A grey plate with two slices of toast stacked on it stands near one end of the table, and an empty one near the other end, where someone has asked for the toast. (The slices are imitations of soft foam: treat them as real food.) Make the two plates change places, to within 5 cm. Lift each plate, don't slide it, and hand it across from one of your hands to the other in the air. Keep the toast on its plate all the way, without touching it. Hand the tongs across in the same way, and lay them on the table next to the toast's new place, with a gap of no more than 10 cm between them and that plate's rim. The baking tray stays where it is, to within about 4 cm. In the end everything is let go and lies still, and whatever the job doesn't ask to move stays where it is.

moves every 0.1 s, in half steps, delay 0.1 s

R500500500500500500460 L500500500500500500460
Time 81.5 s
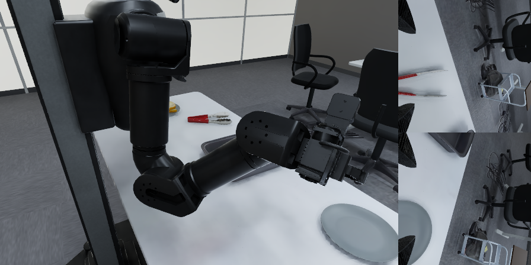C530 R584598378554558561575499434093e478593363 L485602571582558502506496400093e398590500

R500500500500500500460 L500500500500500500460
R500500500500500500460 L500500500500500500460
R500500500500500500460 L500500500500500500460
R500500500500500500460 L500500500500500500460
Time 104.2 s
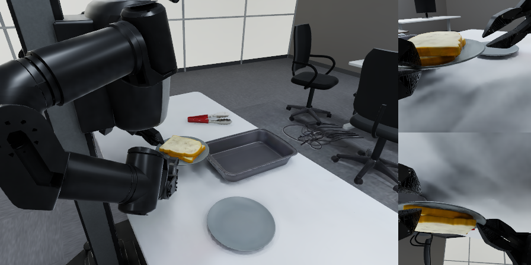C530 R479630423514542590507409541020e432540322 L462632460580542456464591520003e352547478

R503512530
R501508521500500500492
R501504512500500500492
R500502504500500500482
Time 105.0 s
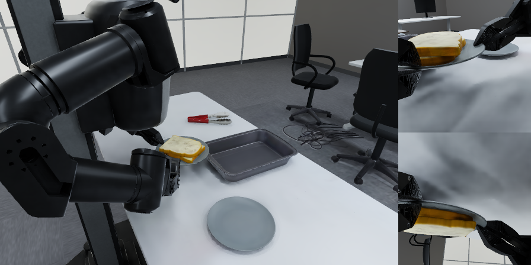C530 R480632428514542590506409541004e432545324 L462632460580542456463591520003e352547478

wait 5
L500500500500500500514
L500500500500500500512
L500500500500500500509
hold
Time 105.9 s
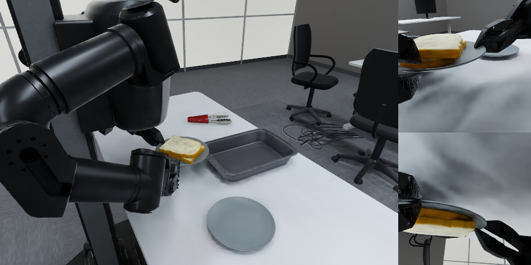C530 R479633428514542590506409542003e432545324 L463631460580541456464591520012e352547478

hold
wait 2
L485494508
L471488515
L454480527502500501506
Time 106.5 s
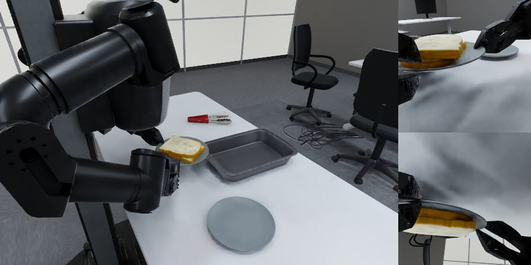C530 R479633428514542590506409542003e432545324 L461631461580541456464591519013e351544479

L444474533502500501506e480436532
R508500479500504500498 L449478528501502503507e484442532
R514500458500508500498 L457482519
R520508421497514501498 L479490512
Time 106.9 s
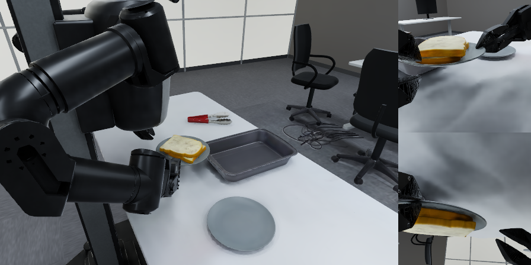C530 R481632426516541590507409540003e432544323 L451626466580541456464591520020e348535483

R526510395497518501498 L491498505
R534514383496518500498
R539512383497520501498
R551510389497520501498
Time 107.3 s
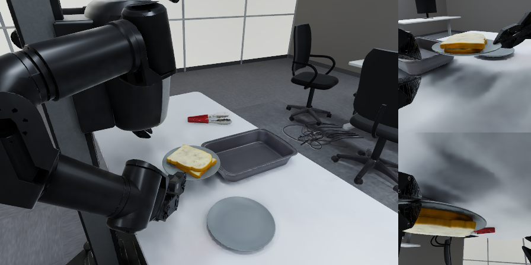C530 R488632404529540587513408538003e431536321 L450625467580542456463591520021e347532484

R557512392496520500498e522480482
R567508402497518501498e527490480
R570508410497518501498
R587504420498518499498
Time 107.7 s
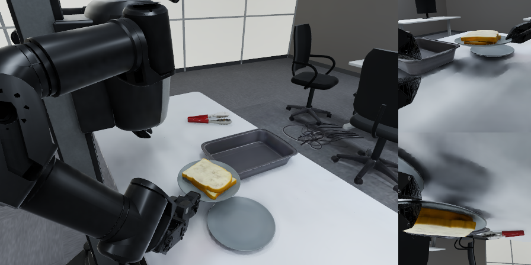C530 R502633384541542581519409537003e435534318 L449625467580542456463591520021e347532484

R593504427498518499498
R603504439496516498498
R606504447498514499498
R614500457499514497498
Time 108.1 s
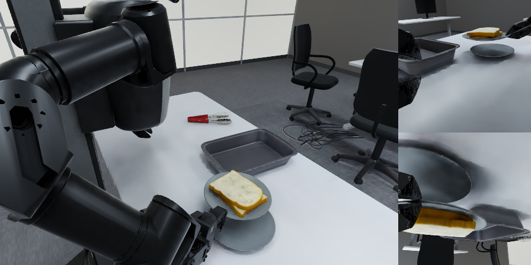C530 R519634372549542576524409535003e441537315 L449625467580542456463591520021e347532484

R618500462498514499498
R619498473498512499498
R624498478499510497498
R623496484499510497498
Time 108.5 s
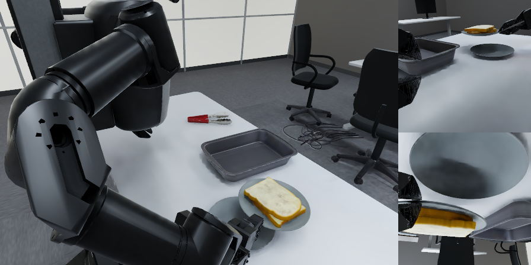C530 R546634365557542570528409532003e454544313 L449625467580542456463591520021e347532484

R625498485499512497498
R625496485501512498498
R626498483498512499498
R627496486498512499498
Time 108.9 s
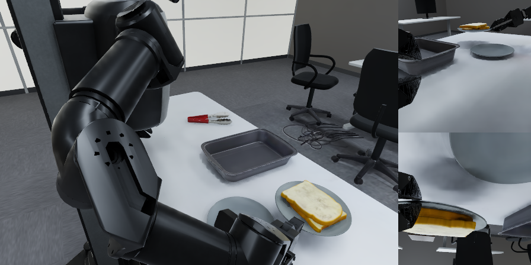C530 R567634362563542566530409530003e466549313 L449625467580542456463591520021e347532484

R624496487499512497498
R621504485499510497498
R613514486500510500498
R573540491498506499498
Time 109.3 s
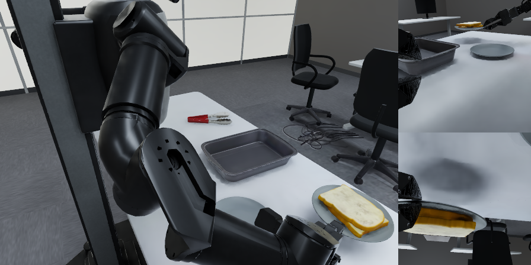C530 R591635359568542560532409527003e482555316 L449625467580542456463591520021e347532484

R537560498
R509566500498502504498
R507554499
R505534498495500506498
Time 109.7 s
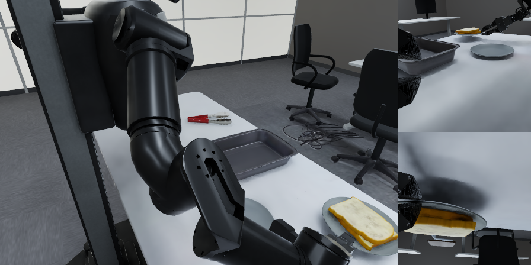C530 R598646359569543558533410528003e492561322 L449625467580542456463591520021e347532484

R504522497490500511498
R508510497491500509498
R505512498489500508498
R500514496492500507498
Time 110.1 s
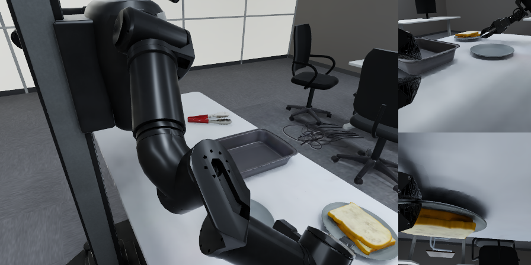C530 R599650359566550556539413532004e494562323 L449625467580542456463591520021e347532484

R496516494493500505498
R491514491496500505517
R489510490496500505517
R492508489496500503514
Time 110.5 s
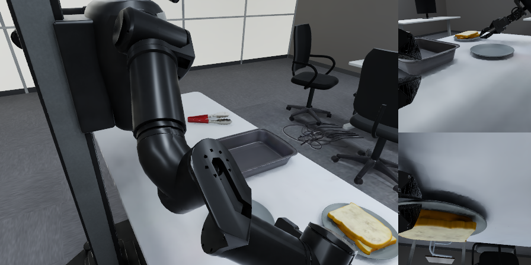C530 R598651359564553555541415534010e494562323 L449625467580542456463591520021e347532484

R499502493498500499505
R501502494
R499504493
R499504493
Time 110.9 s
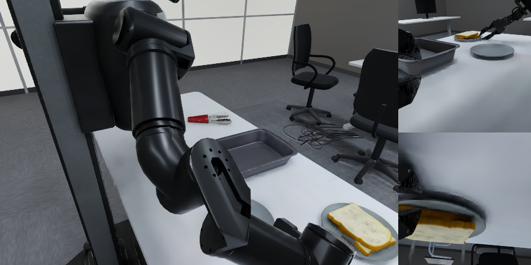C530 R598651359564553555541415534019e494562323 L449625467580542456463591520021e347532484

R499504493
R498504495
R500502496
hold
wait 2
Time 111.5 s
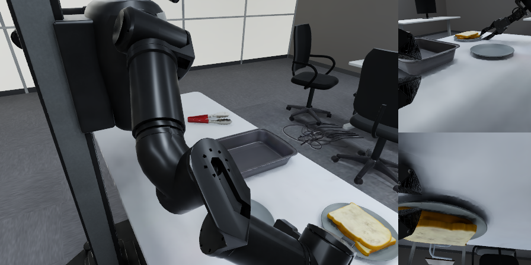C530 R598652358564554554541416535019e493562322 L449625467580542456463591520021e347532484

hold
R491494491
R479486483
R471478477
R466474475
R458454471
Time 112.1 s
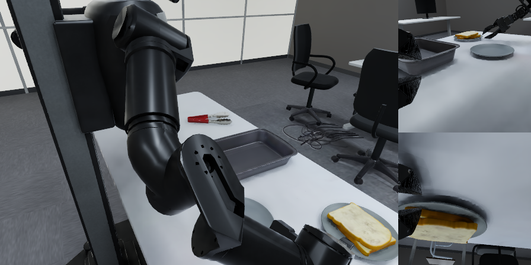C530 R594648354564554554541416535019e489558319 L449625467580542456463591520021e347532484

R450436469
R422452478499494502500
R393476486499490502500
R375494493499488502500
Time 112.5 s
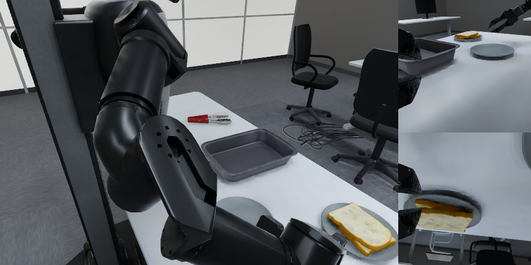C530 R582638350563554556540416536019e479548312 L449625467580542456463591520021e347532484

R374498495500488500500
R374500499502490501500
R374500499501490503500
R376498500499488502500
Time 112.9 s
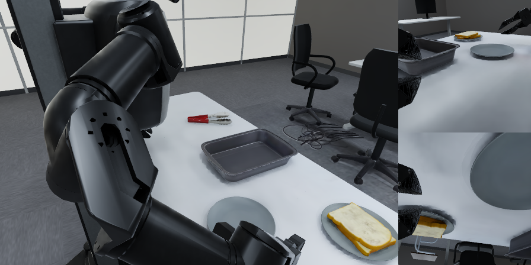C530 R556638349558554561537416539019e462542311 L449625467580542456463591520021e347532484

R376498500500488500500
R373498501502490501500e430472513
R374500499501490503500e432472516
R383498499499490502500
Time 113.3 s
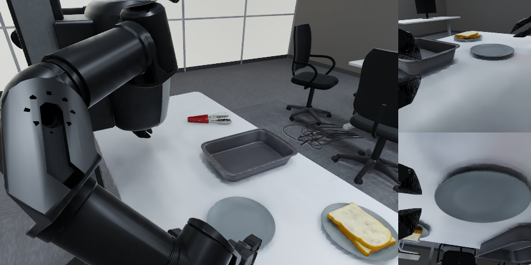C530 R530638349552554566533416543019e449536312 L449625467580542456463591520021e347532484

R388498502500490500500
R415498501502492501500
R437500501
R472498502
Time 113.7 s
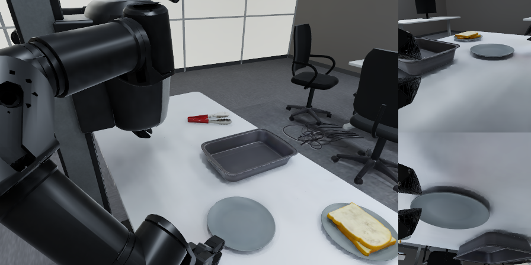C530 R511637349547554569530416545019e440531315 L449625467580542456463591520021e347532484

R488500503
hold
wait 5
R509514513
R519530525
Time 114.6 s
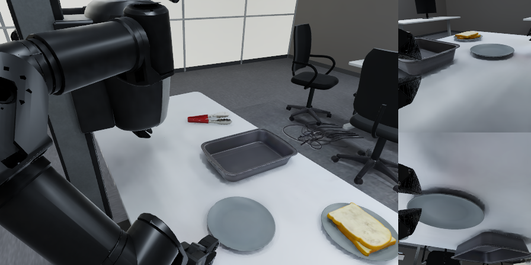C530 R508638350547554570531416545019e439531315 L449625467580542456463591520021e347532484

R527540535
R532544540
R527534535
R522524528
